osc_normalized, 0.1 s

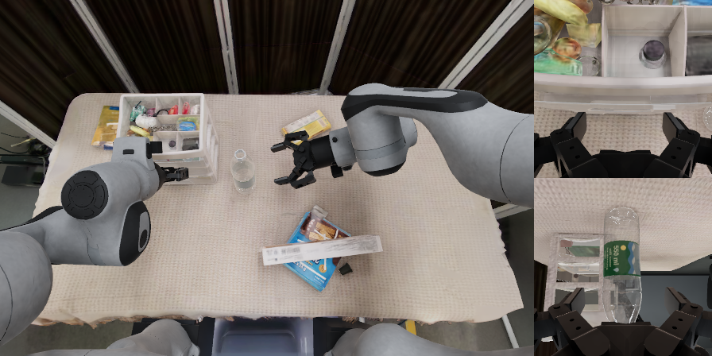R 460 -17 151, -12 90 -42, -99 -13 0, 85. L 425 266 159, 48 2 -88, 6 -100 1, 80. Camera 150 -12 841, 37 2 -93, 5 -100 0

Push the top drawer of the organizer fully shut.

[0.000, 0.000, 0.000, 0.000, 0.000, 0.000, -1.00, 0.015, 0.001, 0.000, 0.000, 0.000, 0.000, -0.88]
